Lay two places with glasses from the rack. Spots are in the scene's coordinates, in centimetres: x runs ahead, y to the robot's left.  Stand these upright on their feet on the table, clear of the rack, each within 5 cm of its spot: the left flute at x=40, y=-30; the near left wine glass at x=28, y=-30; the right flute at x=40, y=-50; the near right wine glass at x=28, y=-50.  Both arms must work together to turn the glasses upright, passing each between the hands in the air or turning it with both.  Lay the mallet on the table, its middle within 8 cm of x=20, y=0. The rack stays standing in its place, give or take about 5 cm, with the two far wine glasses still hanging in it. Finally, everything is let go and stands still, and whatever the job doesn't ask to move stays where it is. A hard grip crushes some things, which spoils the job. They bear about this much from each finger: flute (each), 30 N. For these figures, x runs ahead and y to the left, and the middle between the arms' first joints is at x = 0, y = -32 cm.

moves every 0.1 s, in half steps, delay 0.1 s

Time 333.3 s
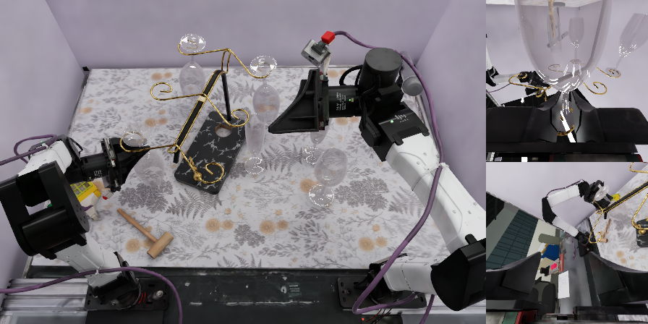C559 R508632348400504499502580559091 L437681369588524540459499591018

hold
hold
L500500500500500500494
L500498500500500500494
L500500500500500500495
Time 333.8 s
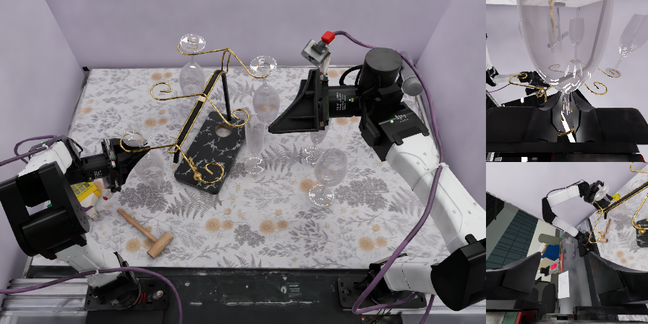C559 R508632348400504499502580559091 L437681369588524540459499591013

hold
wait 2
L500500500500500500495
L500498500500500500495
hold
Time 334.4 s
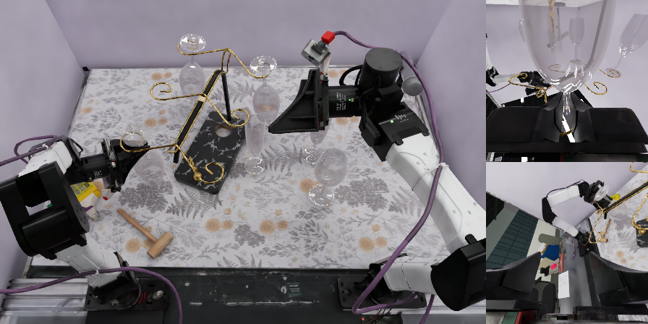C559 R508632348400504499502580559091 L437681369588524540459499591011

hold
hold
L500500500500500500489
hold
hold
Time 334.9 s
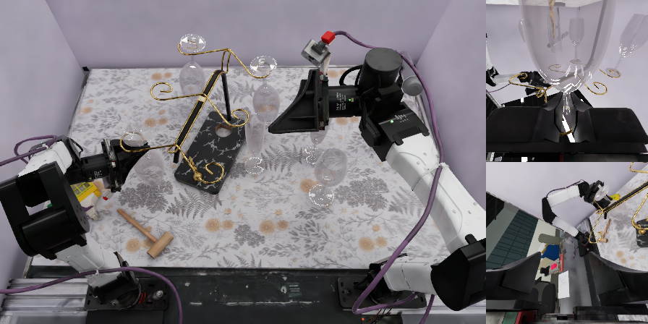C559 R508632348400504499502580559091 L437681369588524540459499591011

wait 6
L502494500501500496490
L502490500501500494490
L502484502502500490490
L499478504500500486490
L493478507500500486490
L486480512500498488490
L477484514502496490490
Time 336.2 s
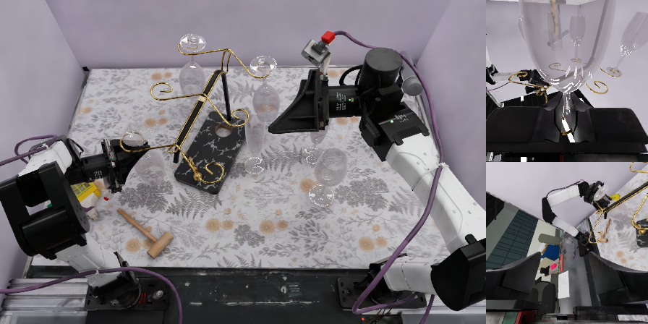C559 R508632348400504499502580559091 L437680369589522539460500592011

L471488513502492490490
L468490509501490492490
L464490506501488492490
L465490502501488492490
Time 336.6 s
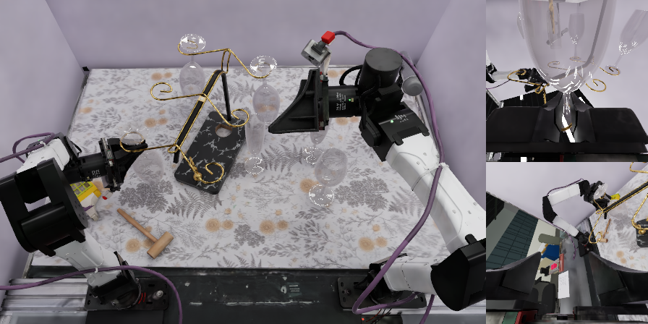C559 R508632348400504499502580559091 L435680370589521541459500591011

L468492496501488492490
L475492492501490492490
L480492486501490494490
L485494481499492492490
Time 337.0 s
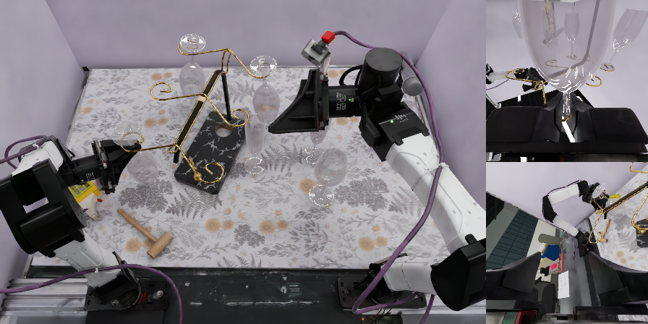C559 R508632348400504499502580559091 L431679369587521545454499589011

L490494476499492492490
L498492475499494494490
L505490474501496494490
L508488477
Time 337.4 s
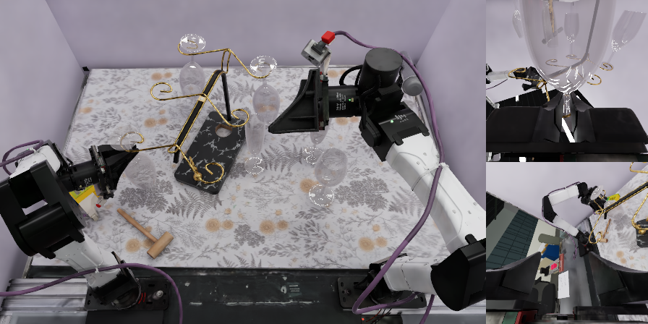C559 R508632348400504499502580559091 L431680366586520546453500588011

L510490477501500496490
L513492482499502494490
L519494487499506494490
L522494488497508493490
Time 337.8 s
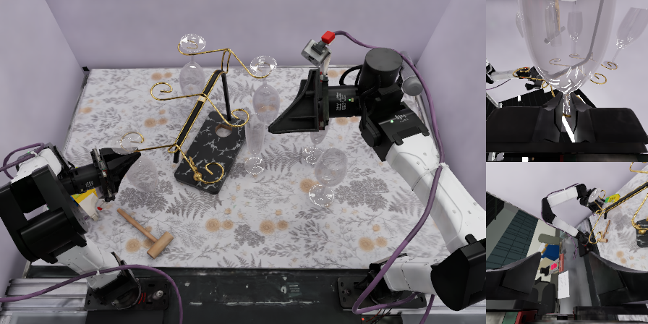C559 R508632348400504499502580559091 L433679363587520545454499589011

L528496489497512493490
L532496493497514493490
L533496498497514493490
L532498504497516493490
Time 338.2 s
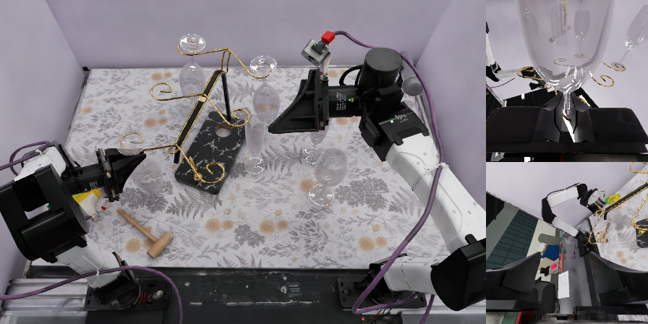C559 R508632348400504499502580559091 L438679362590520539460499592011

L531498510497516493490
L529498517497516495490
L528496523499516496490
L525494531499514496490
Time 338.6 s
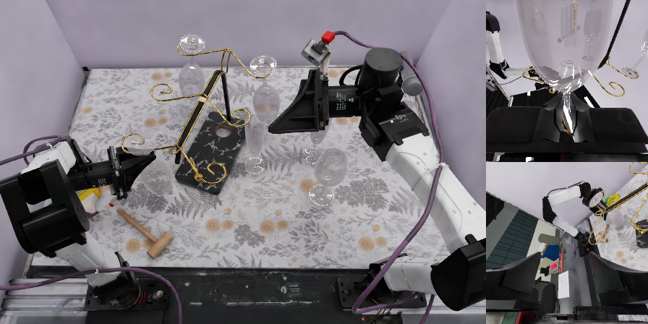C559 R508632348400504499502580559091 L443679362593519531468499595011

L519496540497512495490
L508498546495508495490
L501498553497506495490
L486498558497500495490
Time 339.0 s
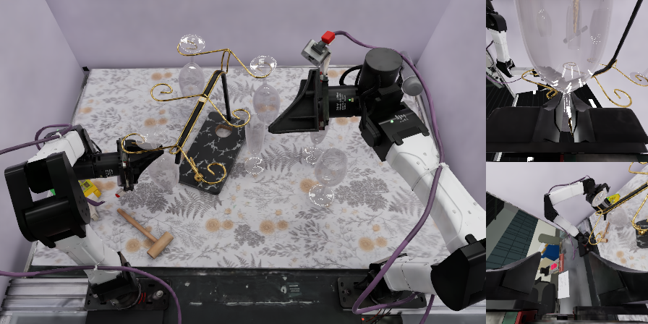C559 R508632348400504499502580559091 L446679367595520523476499597011

L479500559497496493490
L466498555495490493490
L456498555495486493490
L442496553497482493490
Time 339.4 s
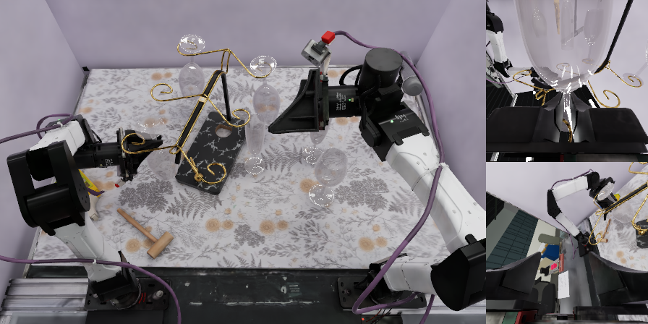C559 R508632348400504499502580559091 L444679373595520523476499597011

L435496547499480494490
L438498540499480494490
L446498531497482493490
L455498525497486493490
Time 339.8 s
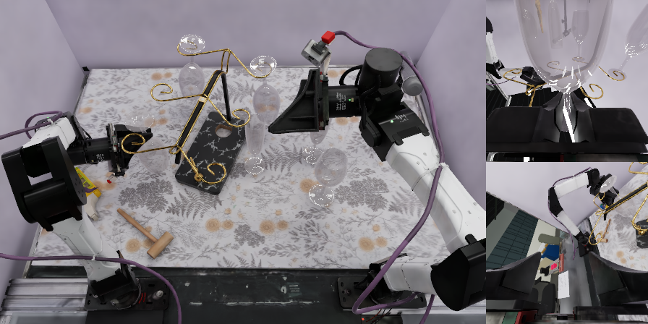C559 R508632348400504499502580559091 L437679377593520531469499595011

L459498523499488494490
L461498524499488494490
L464498518497488493490
L466496518499490494490
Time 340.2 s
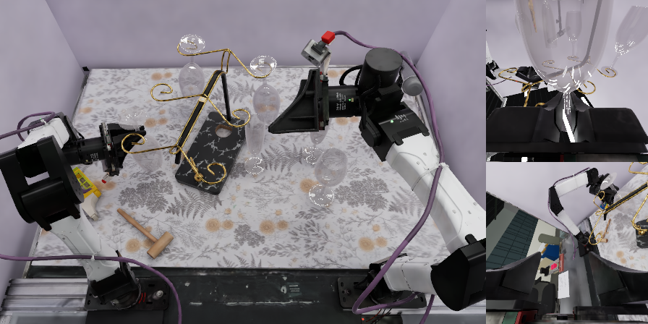C559 R508632348400504499502580559091 L433679379592520534465499594011

L464496518499490494490
L466496518499490494490
L473498514497492493490
L480498511497494493490
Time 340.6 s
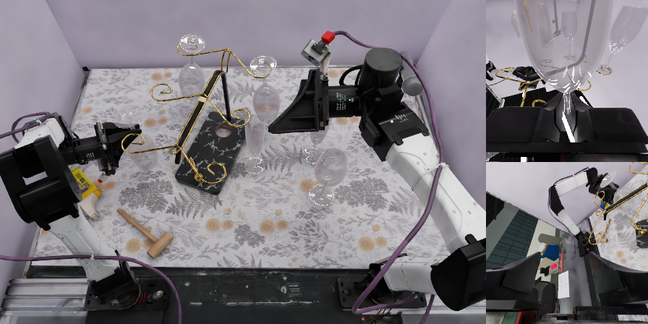C559 R508632348400504499502580559091 L430679380591520537462499593011

L484498511497494493490
L486498512497494493490
L486498512497494493490
L486498510499494494490
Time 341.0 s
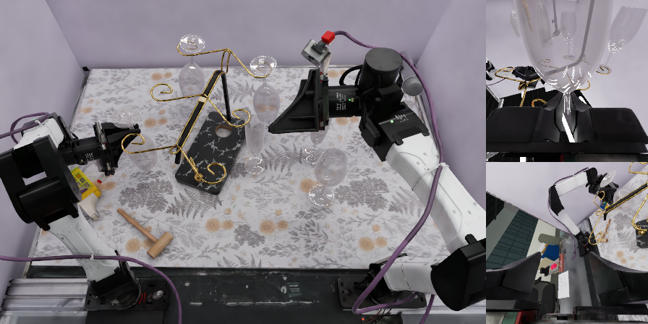C559 R508632348400504499502580559091 L430679380591520537462500593011

L486498510499496496490
L488498508
L493500507
hold
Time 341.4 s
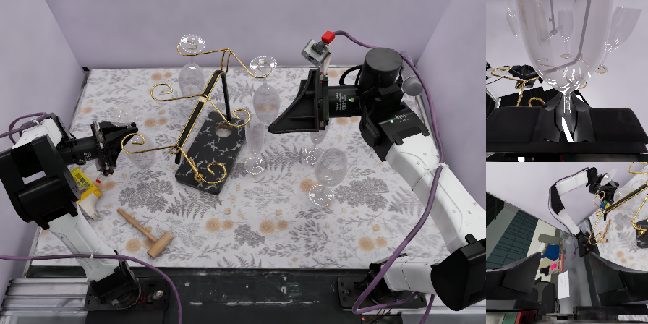C559 R508632348400504499502580559091 L428679381590519539460501592011

L502496498
hold
hold
hold
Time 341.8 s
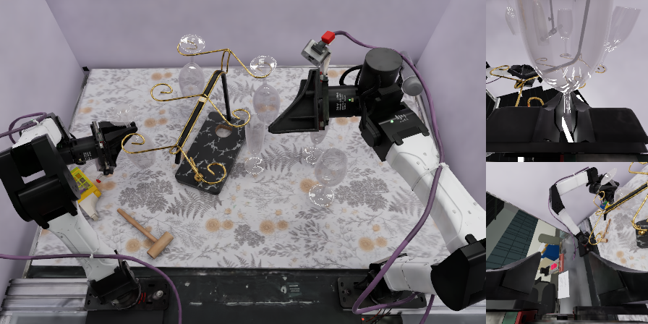C559 R508632348400504499502580559091 L428679382590518539460501592011

L497490504509500504490
L492482509517498507490
L485466516532496514490
L480452519546496518490
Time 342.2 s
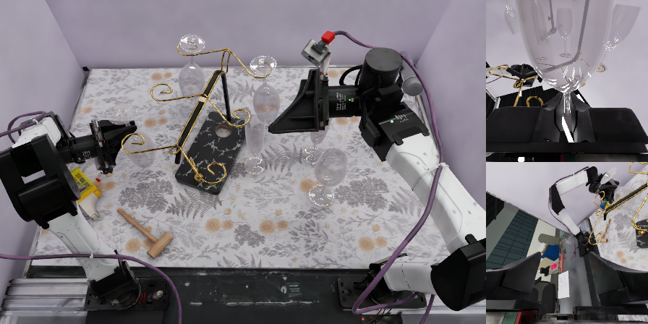C559 R508632348400504499502580559091 L427678383590518540460499592011

L481436515557496524490
L486420510562496527490
L497410495566498530490
L504404487568500530490
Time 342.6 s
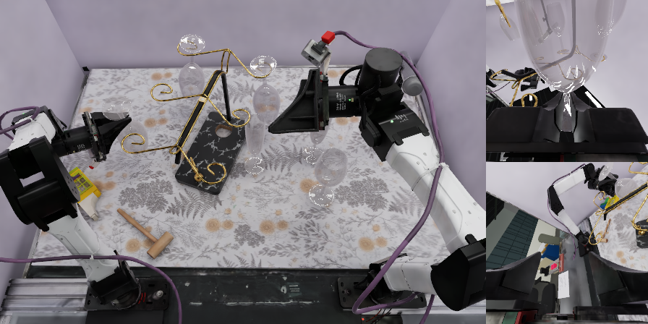C559 R508632348400504499502580559091 L425671385588517545459477588011

L512402480568502530490
L515404472567502532490
L523406463567502532490
L528406458569504535490
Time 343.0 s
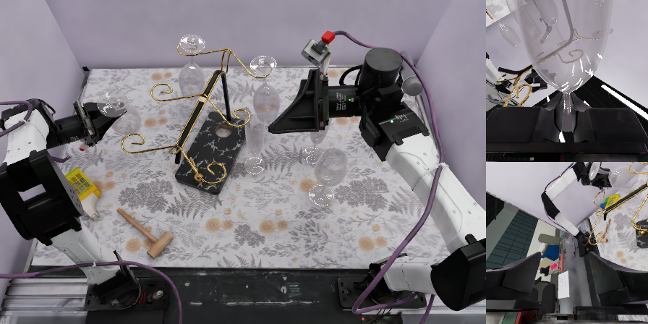C559 R508632348400504499502580559091 L427658382586515549463452580011

L535408451569504535490
L540416446567506532490
L529440461554504526490
L538450458551508523490
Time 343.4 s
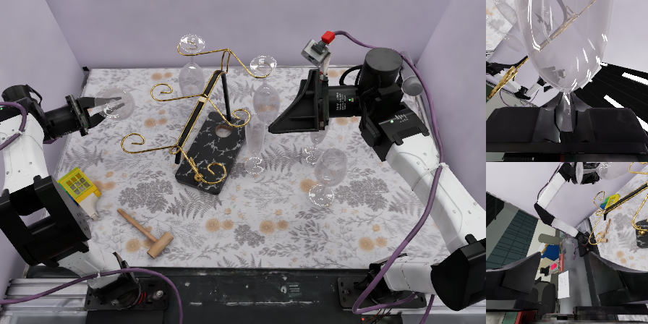C559 R508632348400504499502580559091 L431644374584513552472428563011

L545462455547510522490
L543474463539510519490
L553472453545514522490
L562470448549518523490
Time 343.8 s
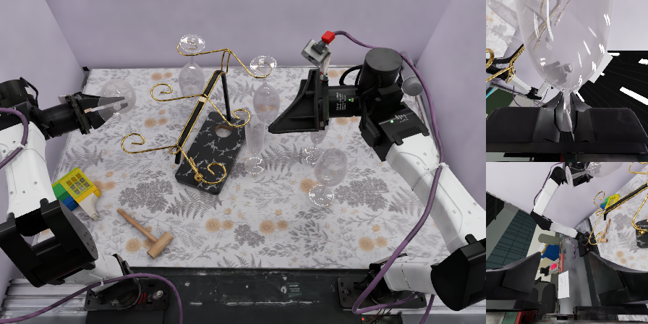C559 R508632348400504499502580559091 L436639369585511551479418553011

L557478455543516520490
L563484452545520520490
L566488451545522520490
L560492460542520518490
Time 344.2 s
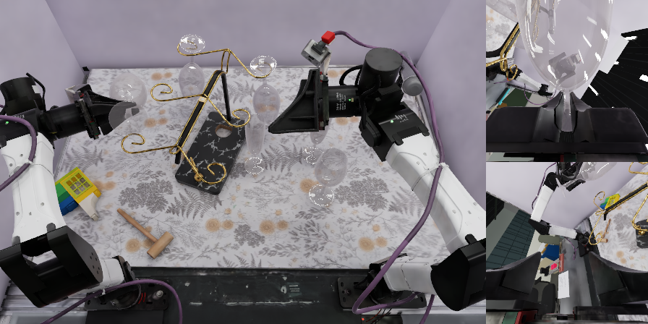C559 R508632348400504499502580559091 L445634361589510544489410541011

L565496457544524518490
L567500453546526516490
L560500460542522516490
R500500498494498501500 L564504459544524516490
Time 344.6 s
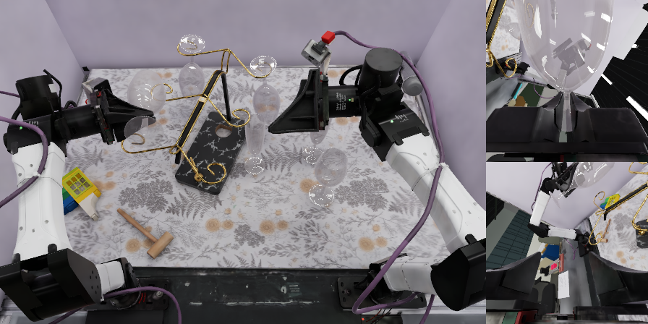C559 R508632348400504499502580559091 L456633353594509532498405530011

R501500494486498500500 L567504457546524516490
R503500494484498499500 L559508466542520514490
R504502491474496497500 L563514466544520514490
R504502487466494498500 L564516469546518514490
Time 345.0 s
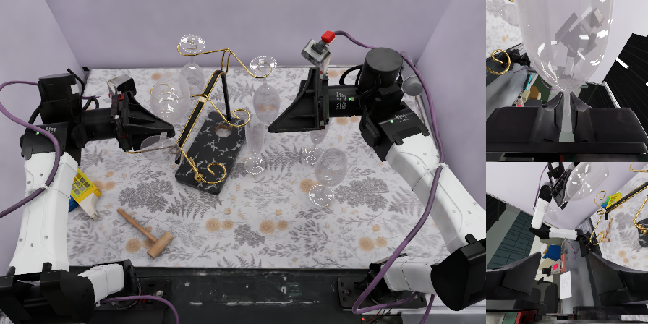C559 R508631348400503499502583556091 L465632345598508518505402518011

R504502487466492498500 L561514478544514514490
R503504484462490497500 L565516477547514512490
R501506484462490497500 L560520480549510511490
R501506484462490497500 L562520481549508509490
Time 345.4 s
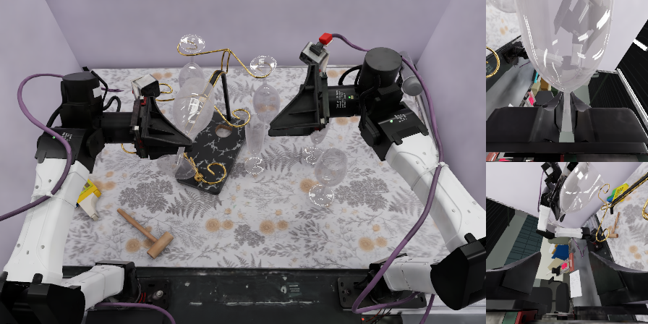C559 R508631347400504497502590544091 L475633337599510503509401505011

R502504486472492497500 L543516495542500505490
R492506488474492497500 L536512502540496503490
R485508493478492496500 L531512508538494503490
R481508495478492496500 L534510504536496502490
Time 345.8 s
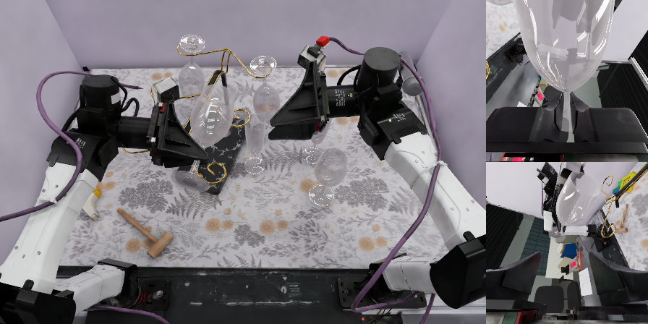C559 R507631347400504495502594533091 L481634333599511497511401496011

R479504494480494497500 L532510502536498502490
R481498493484494497500 L527508507535496500490
R485492493488496500500 L525508508533494500490
R487494496488498500500 L525506510533492500490
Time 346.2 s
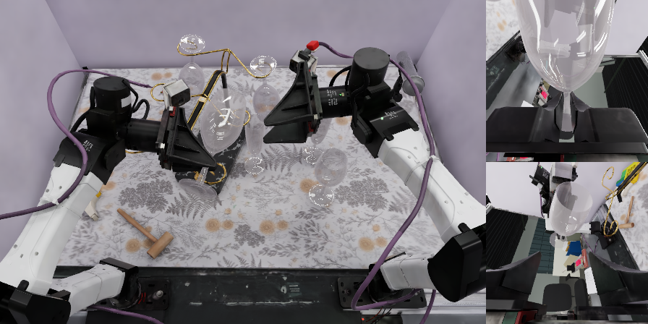C559 R505632346400504492502596527091 L484635330599512492511401490011

R486496498488498498500 L525508510533492500490
R484498499490498498500 L525508510531494497490
R486498498492498499500 L520506514531492497490
R491498496492498499500 L515504517529490497490
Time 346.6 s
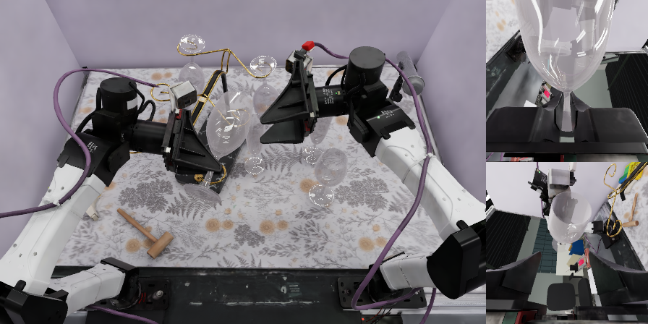C559 R503632347400505491502597523091 L486635328599513490511402486011

R495496495 L513504521527488497490
R497496495 L511502520525488498490
R497496495 L511502518525488498490
R497496495 L511502518525490498490
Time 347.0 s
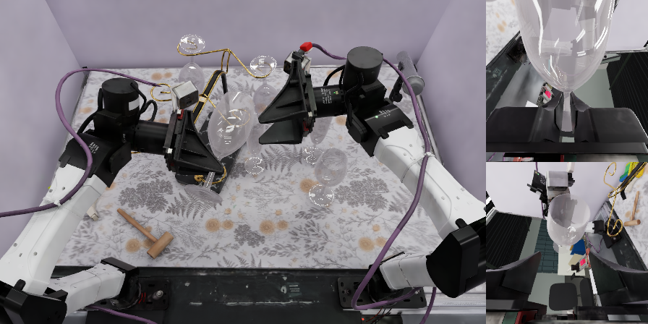C559 R503632346401505491503598521091 L487636329599513491512402485011

R496496497 L509502518523490498490
L507498517519492497490
L503496515515494497490
L503494509509496495490
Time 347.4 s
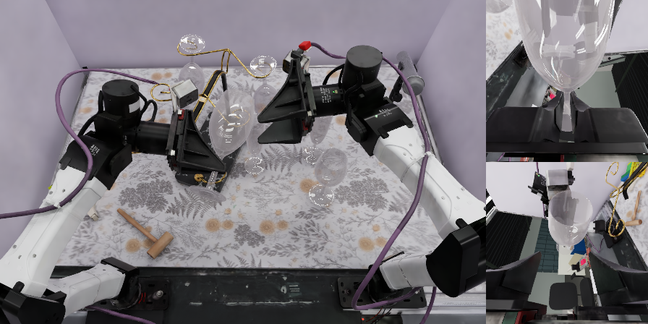C559 R502631346401504490502598521091 L488636330599514496513403478011

L501496504505500497490
hold
L500496498
hold
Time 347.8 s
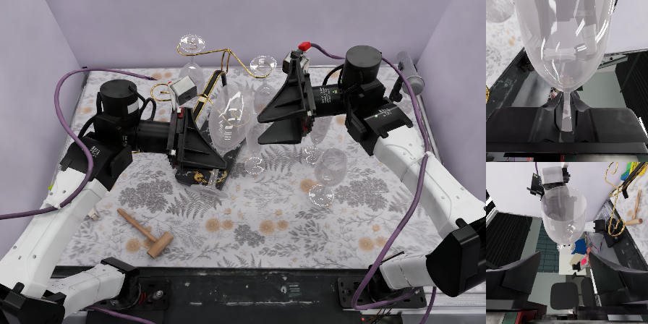C559 R502631346401505490503598520091 L488636331599513497511404474011

hold
hold
R483500503
R468498507504502501500
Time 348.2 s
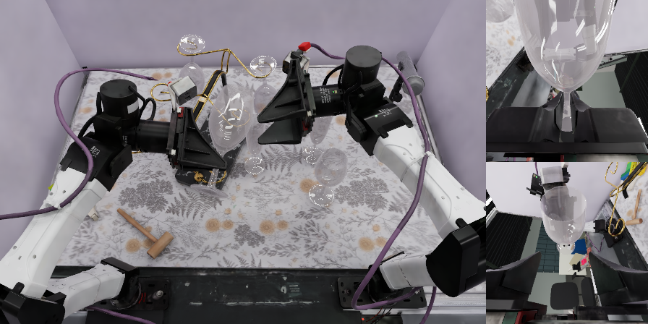C559 R502631346401505490503598520091 L488636331599513497511404475011

R447496513
R440494518506504501500
R450492520506506503500
R458492519506506503500
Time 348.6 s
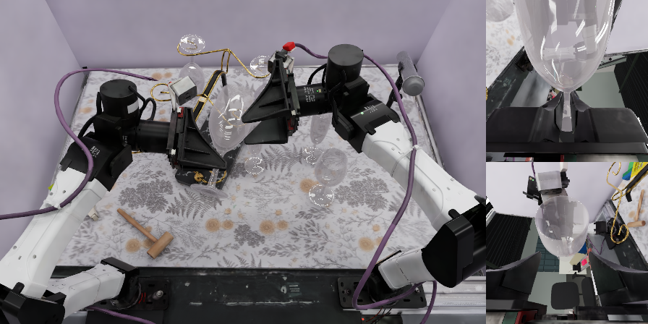C559 R493632347401506489504598520091 L488636331599513497511404475011

R466490518506506503500
R469486517508504503500
R478488512508504503500
R482492509508504503500
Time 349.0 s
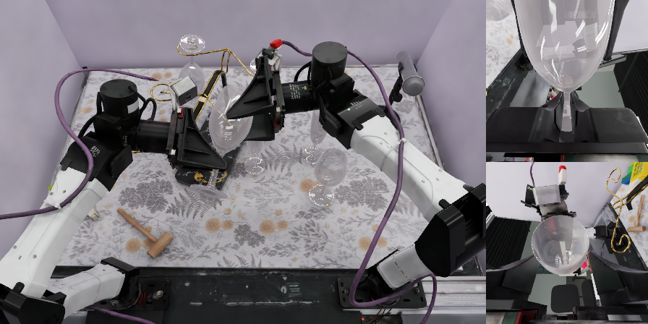C559 R489632349401506490504598520091 L488636331599512496511404476011

R484492507506502503500
R483490507508502503500
R480490509507502505500
R480492509506502503500
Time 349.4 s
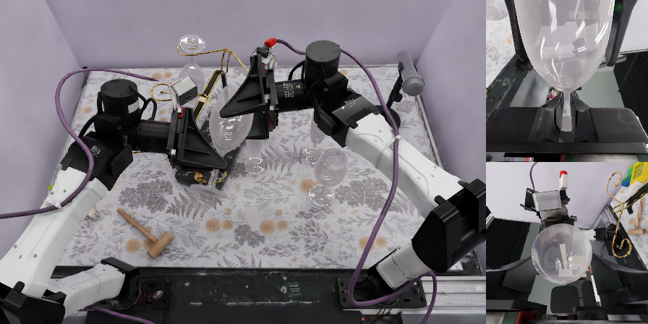C559 R486631350401506491504598520091 L488636331599513496511404476011

R484492507505502505500
R491490506505502505500
R497490504505502505500
R500490502508502503460
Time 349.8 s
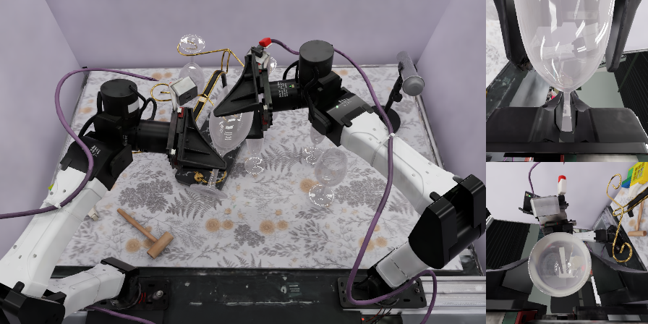C559 R484632350401506491504598520091 L488636331599513496511404476011

R500490502506500503460
R500492502506500503460
R500494502506500503460
R500494502506500503460
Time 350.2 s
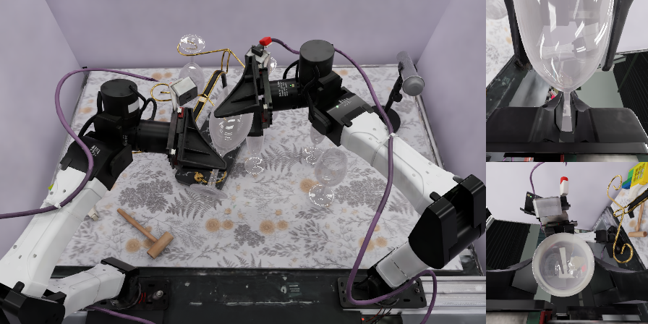C559 R484631350401506491504598520075 L488636331599513496511403477011

R500494502506500503460
R502494502
R500496502
hold
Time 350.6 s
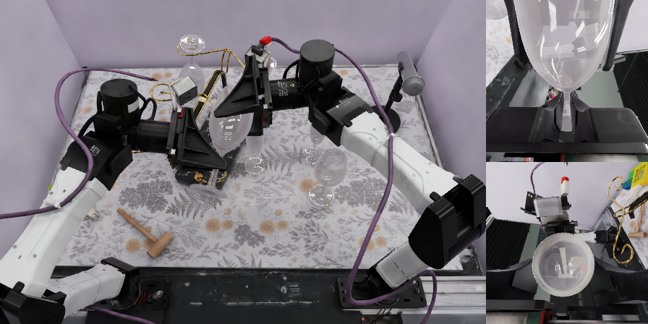C559 R484631350401505491503598521075 L488636331599513496511404476011

hold
hold
hold
L500502502502498500538
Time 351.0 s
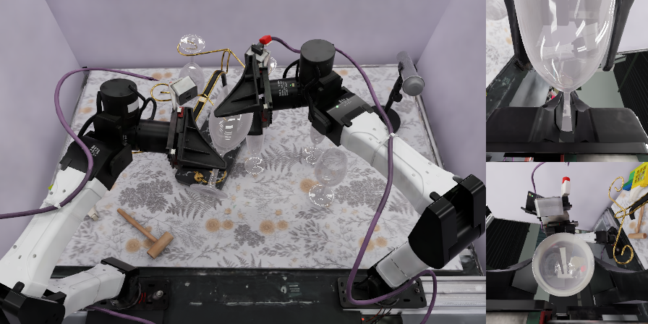C559 R484630350401505491503598522075 L488636331599513496511404476011

L500502500500498500538
L500502500500498500534
hold
R503500496
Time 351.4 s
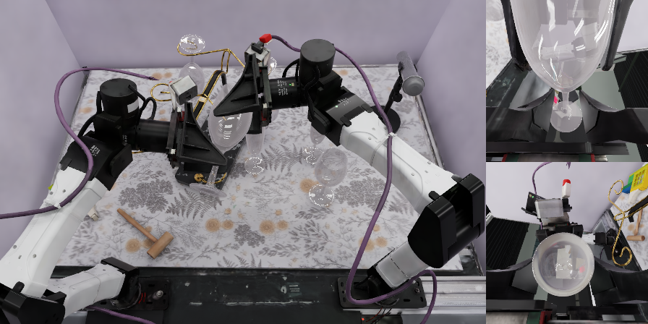C559 R483630351400504492502597524075 L488635331599512496511404475048

R503500496
R503500496
R503500496 L500504502
R503502496 L500506502
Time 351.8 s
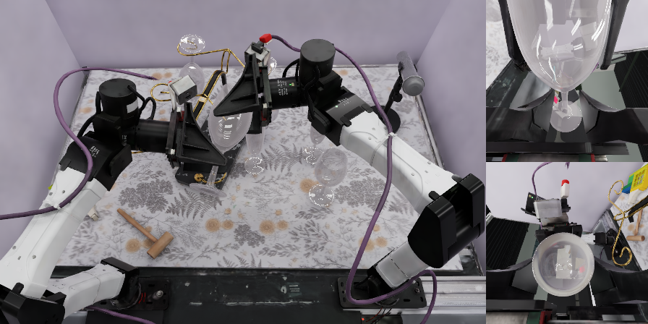C559 R483630351400504492502597524075 L488635331599512496511404475048

R513516496505502495490 L483504507498498502540
R523530496513506494490 L465500512498500502540
R540552493526510488490 L442496516500496502533
R555570489537514486490 L426488515502496502505
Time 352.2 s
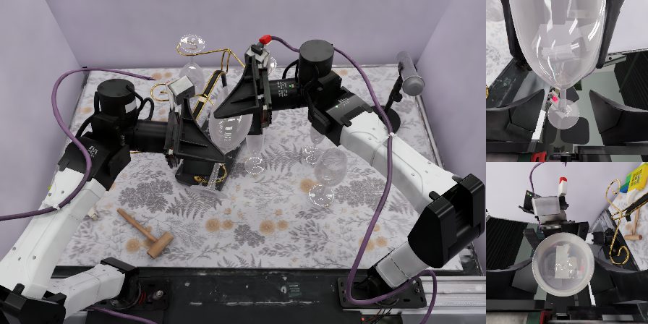C559 R484632351400506492504596526075 L486636332599513498512404475087

R550564491533514487490 L440484506
R550574495537514484490 L450484497504492503500
R549584499542514483490 L457490490505484505500
R538578503531512483490 L467490490505484505500
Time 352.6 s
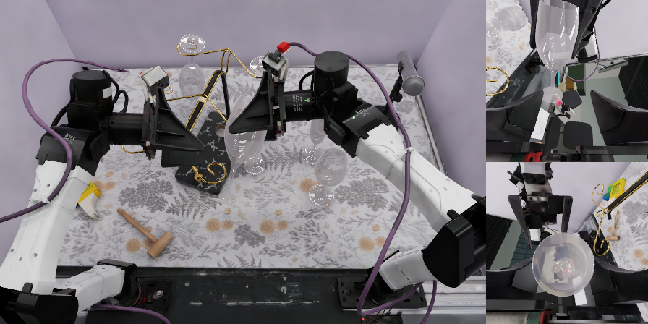C559 R491639349401512500511590542075 L477634335599515505516405473091

R542582505534514482490 L465478494511476506500
R541580507540514481490 L464474500515468509500
R541594507547516476490 L469482505511472506500
R541598509549516474490 L479488504507480505500
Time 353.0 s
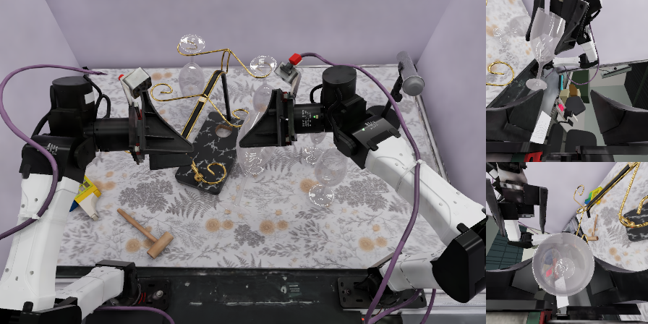C559 R498650350403520512523579557075 L471631335597517520522407469091

R530598515552516473490 L492494501502492502500
R521602518552516471490 L495498507
R511604520552516469490 L495498507
R500600520554514469490 L495498505
